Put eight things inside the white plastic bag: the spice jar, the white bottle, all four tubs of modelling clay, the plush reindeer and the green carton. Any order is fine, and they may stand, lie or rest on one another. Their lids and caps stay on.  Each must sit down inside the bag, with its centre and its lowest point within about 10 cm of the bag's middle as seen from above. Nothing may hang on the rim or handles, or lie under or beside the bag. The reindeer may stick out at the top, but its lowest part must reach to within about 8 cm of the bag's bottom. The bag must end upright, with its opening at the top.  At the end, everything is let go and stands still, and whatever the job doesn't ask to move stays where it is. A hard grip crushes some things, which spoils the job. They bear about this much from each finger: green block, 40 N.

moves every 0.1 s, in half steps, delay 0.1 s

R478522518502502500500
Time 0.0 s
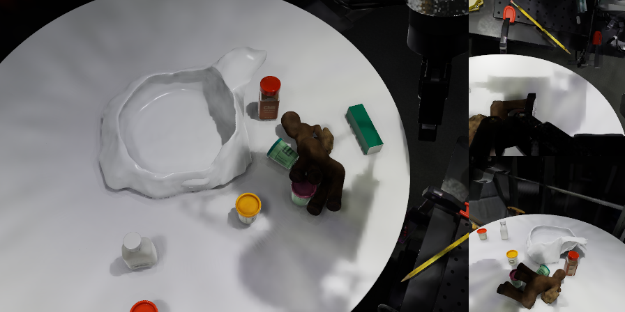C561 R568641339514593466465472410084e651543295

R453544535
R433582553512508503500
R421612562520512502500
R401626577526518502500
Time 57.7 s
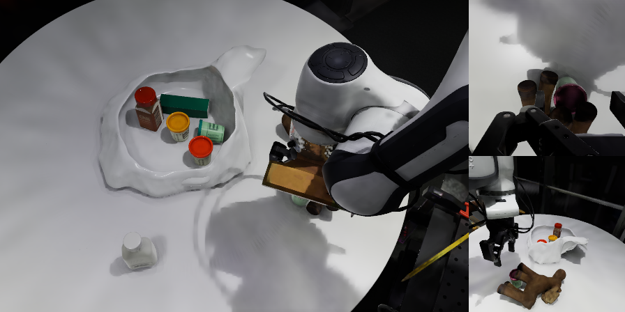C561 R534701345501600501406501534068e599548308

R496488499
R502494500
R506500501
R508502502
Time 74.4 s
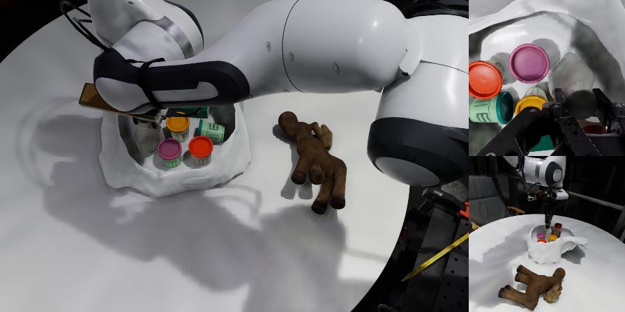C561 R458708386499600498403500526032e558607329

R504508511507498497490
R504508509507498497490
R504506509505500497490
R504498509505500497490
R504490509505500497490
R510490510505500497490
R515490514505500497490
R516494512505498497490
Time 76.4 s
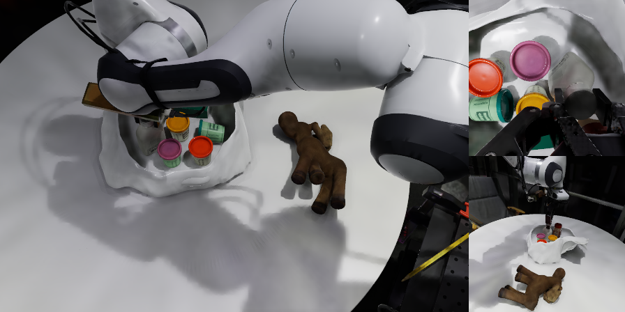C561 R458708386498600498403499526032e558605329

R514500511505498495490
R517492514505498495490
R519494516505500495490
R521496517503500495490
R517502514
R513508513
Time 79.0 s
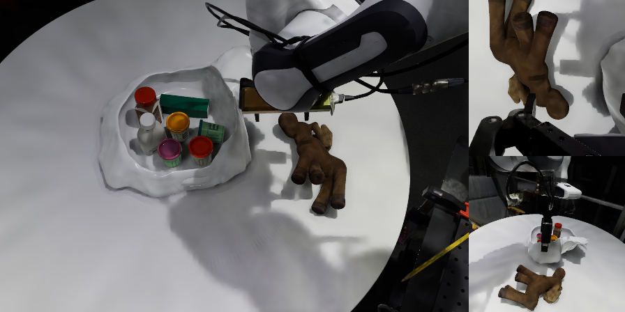C561 R531695376512599498401512504084e590555317

R580518499504490501500
R551524509504494501500
R523512517504496501500
R503500523
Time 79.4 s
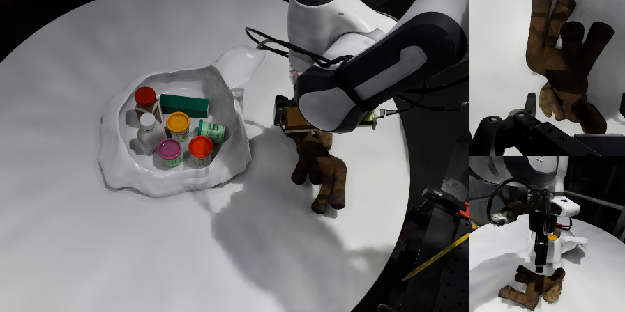C561 R543701373513599498401513500084e594553317

R492490527
R488488528
R488486528
R488486528
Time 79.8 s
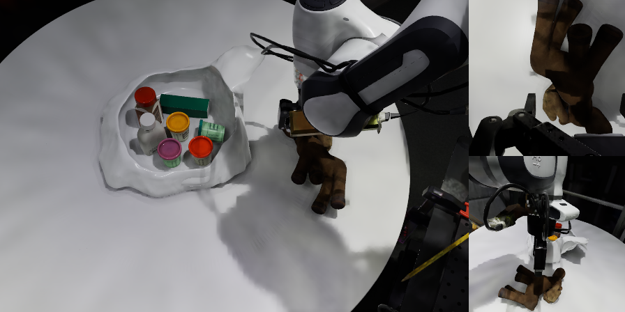C561 R543702373513599498401513500084e594553317

R488488526
R491490523
R497494514
R501498506
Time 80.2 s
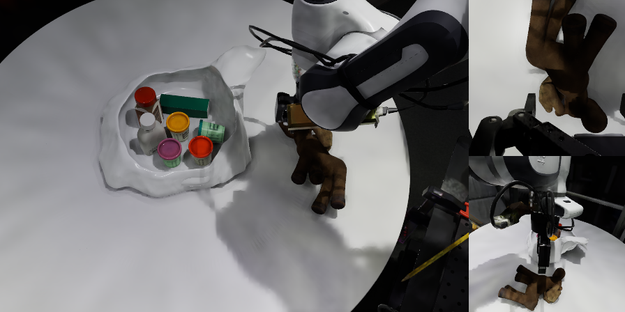C561 R541700376511599500401511500084e594553317

hold
R502502498
R503502497
R503502497
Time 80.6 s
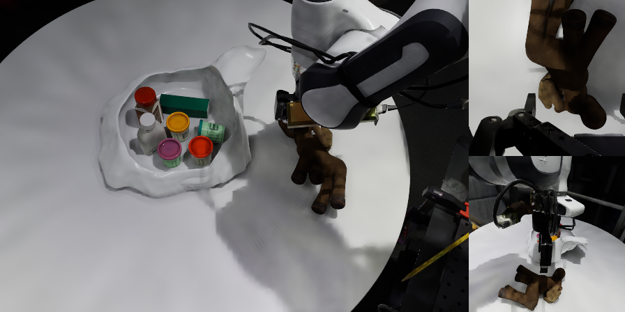C561 R541700377511599500401511499084e594553317

hold
hold
hold
hold
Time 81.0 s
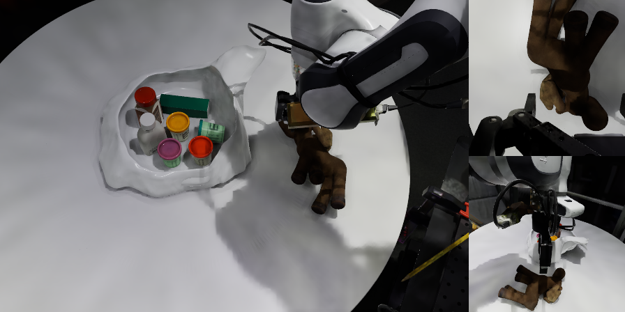C561 R542700376512599500401512499084e594553317

hold
hold
R499538506502494500500
R501574515502488500500
R500606516502484500500
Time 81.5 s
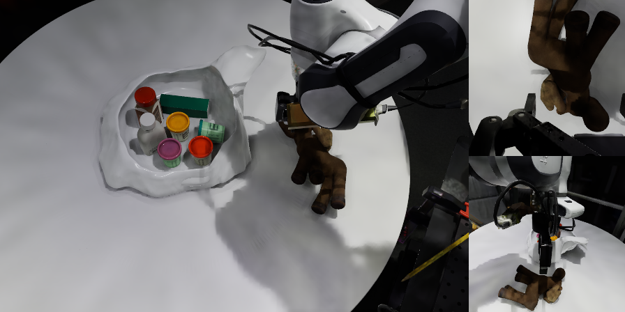C561 R542702376514599500401514498084e591555318

R500626518502486502500
R499624514501490504500
R497614514501494506500
R495594511501498506500
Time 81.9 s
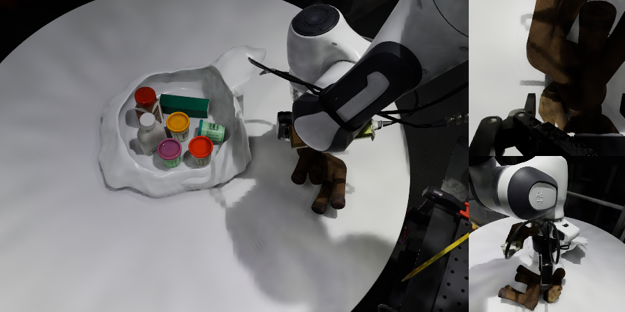C561 R544719377515599501401515492084e582563322

R494578511501498506500
R494558509500498508500
R492546508500498508500
R498524502500500508500
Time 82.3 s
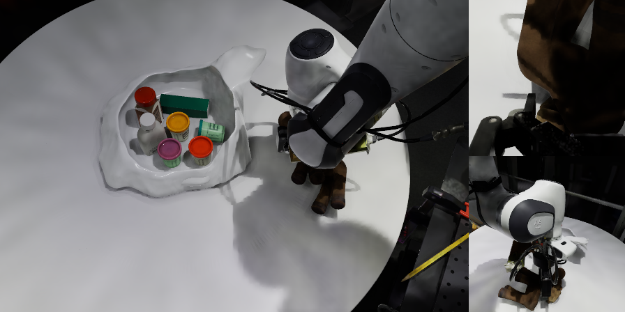C561 R545729378516599501402516492084e577569326

R500508498502500509500
R499500496502500509460
R499496496502500509460
R499496496500500508460
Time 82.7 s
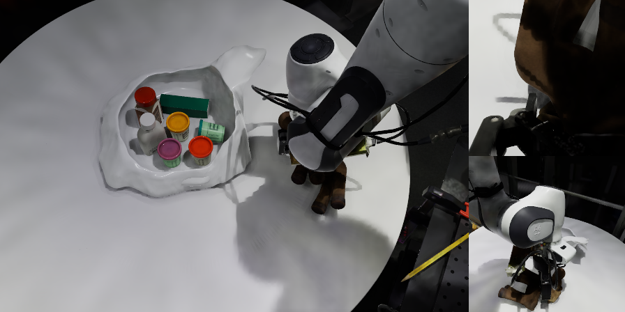C561 R546731378516599501402516492073e576571327

R499496496500500508460
R499496496500500508460
R501498496501500506460
R501498494501500506460
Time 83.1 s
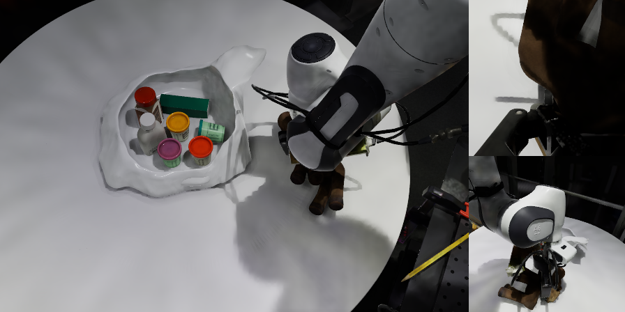C561 R545730378514599501401514492052e576571327

R502498492501500504460
R501498494500500502460
R501500494
R501500494
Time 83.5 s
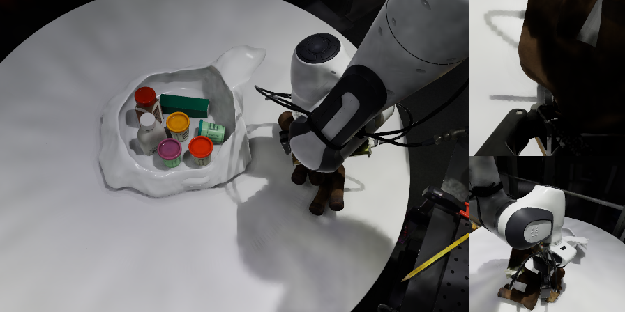C561 R545730378513599501401513492052e576570327

R503500497
R503500497
hold
hold
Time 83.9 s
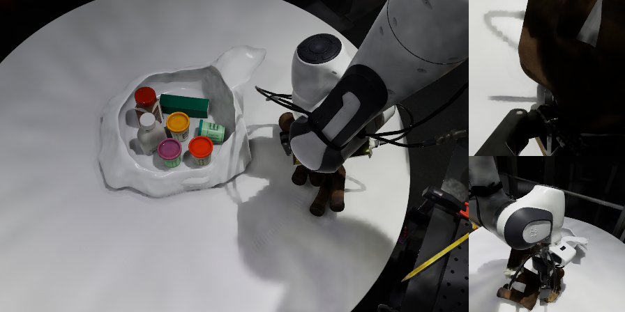C561 R545730377513599501401513492052e577569326

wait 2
R505468495
R510436490
R494388499
R476346507498498500490
R447318517496496499490
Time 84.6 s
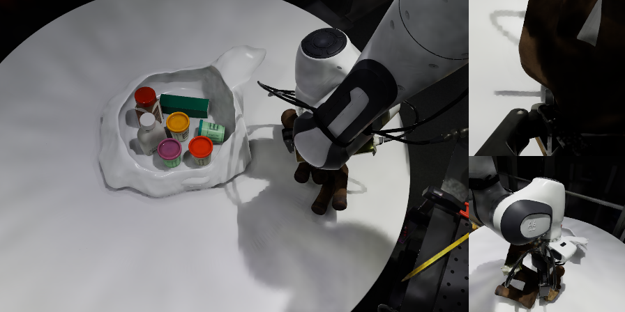C561 R545722378512599501401512491051e581564324

R428308521
R399326533497498497490
R378350545497498495490
R358384557497498493490
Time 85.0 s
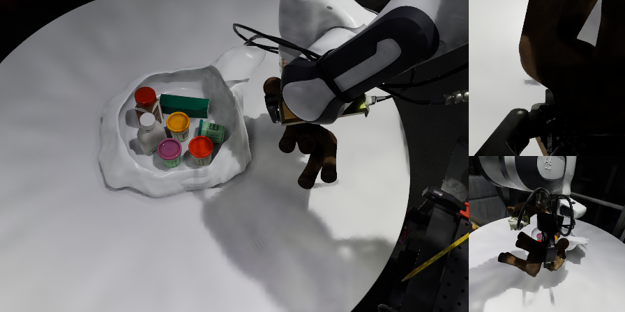C561 R531696380508600497401508488050e589556319

R345412564500498492490
R332448567500500490490
R319480569500500490490
R319524569498502489490
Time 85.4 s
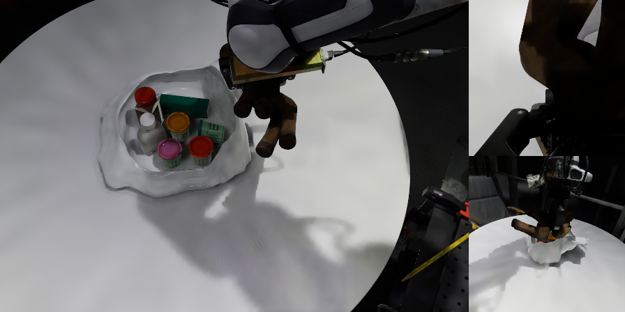C561 R508682386507600496401507485050e584561321

R321554571498502489490
R349590565498502489490
R373612556500502492490
R408620545500502492490
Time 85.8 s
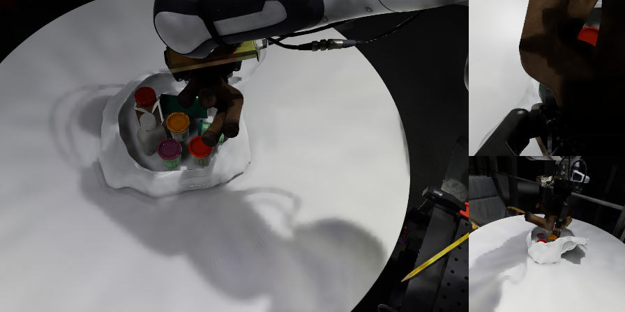C561 R487691393508599494402507483050e570579328

R433618536502502492490
R460600524501502494490
R479582512501504494490
R491556504503504495490
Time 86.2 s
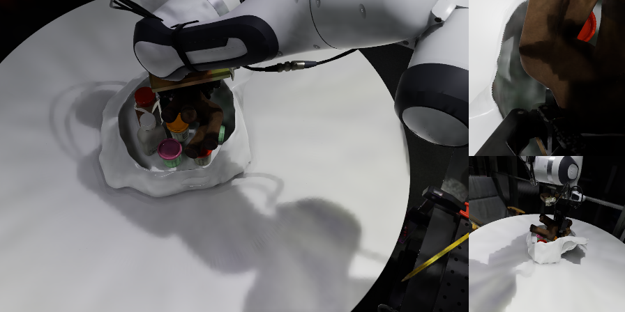C561 R481707396510599493402509483050e563594333

R493538503505504497490
R491520504504504499490
R489508506504504499490
R489502506504504499490
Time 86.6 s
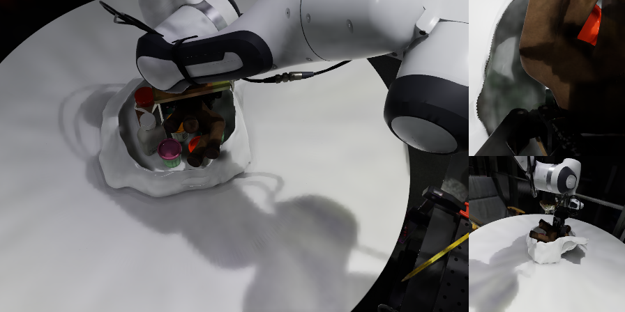C561 R482713395511599492402510483050e562599333

R489500506504504499490
R489500506504504499490
R489500506504504499490
R490500506
R492502507
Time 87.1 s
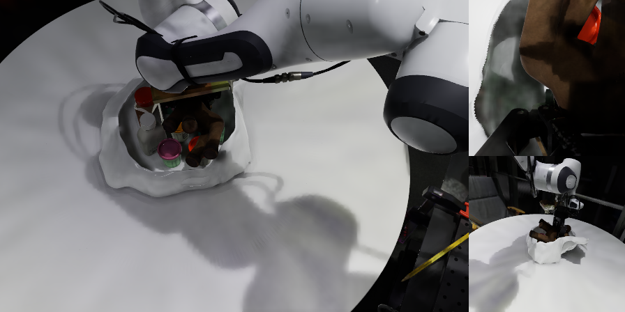C561 R481713396511599493402509484050e562599334

R497504505
R499502504
R503500503
R505498503
